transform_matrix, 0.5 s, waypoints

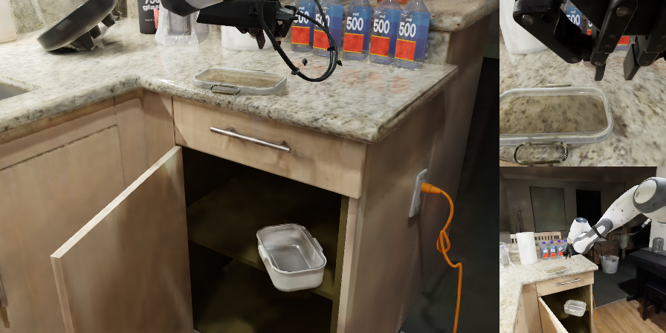R 846 132 107, 61 8 -79, 12 -99 -1, 27. Camera -39 -345 328, 78 46 -43, 51 -86 0
matrix: 0.784 0.118 0.609 0.846 0.090 -0.993 0.077 0.132 0.614 -0.006 -0.789 0.107; gripper: 0.027

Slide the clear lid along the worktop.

matrix: 0.782 0.143 0.607 0.902 0.110 -0.990 0.092 0.128 0.614 -0.005 -0.789 0.058; gripper: 0.026
